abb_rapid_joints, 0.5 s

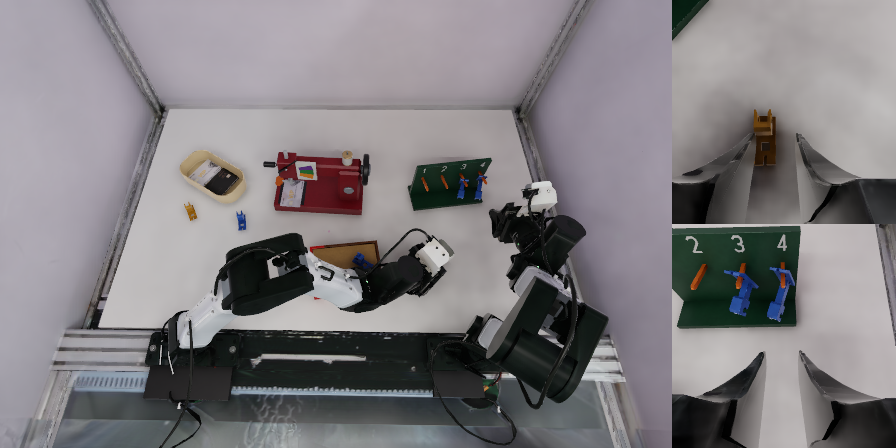R joints -34 68 15 33 -41 -12, 305 -392 116, 96 13 -25, 14 -99 0, 24. L joints -75 130 71 38 -18 -7, 195 -234 37, 53 -78 -34, -83 -56 -1, 32. Camera -147 -22 874, 48 2 -88, 2 -100 -1
T_ROB_R: MoveAbsJ [-34.2,68.1,15.3,32.6,-40.6,-12.4], vmax, fine, tool0;
T_ROB_R: g_MoveTo 23.8;
T_ROB_L: MoveAbsJ [-75.1,129.9,70.7,38.1,-17.6,-6.7], vmax, fine, tool0;
T_ROB_L: g_MoveTo 31.8;

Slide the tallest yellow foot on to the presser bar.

T_ROB_R: g_MoveTo 23.5;
T_ROB_L: MoveAbsJ [-74.3,131.6,71.9,38.7,-17.9,-6.8], vmax, fine, tool0;
T_ROB_L: g_MoveTo 31.0;
